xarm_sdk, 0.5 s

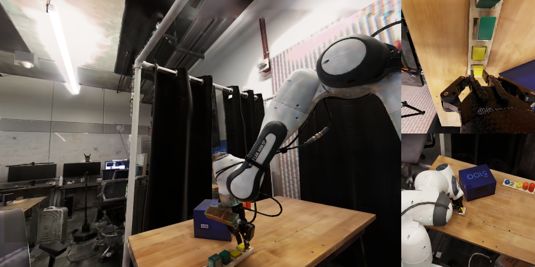R 499 107 30, 7 -24 -97, 96 27 0, 27. Camera -59 514 366, 90 -41 14, -41 -91 -5
arm.set_servo_cartesian([498.8, 107.3, 30.4, -179.8, 14.6, 105.6])
arm.set_gripper_position(276)

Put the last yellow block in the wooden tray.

arm.set_servo_cartesian([497.0, 107.1, 28.4, -179.8, 14.5, 105.7])
arm.set_gripper_position(692)
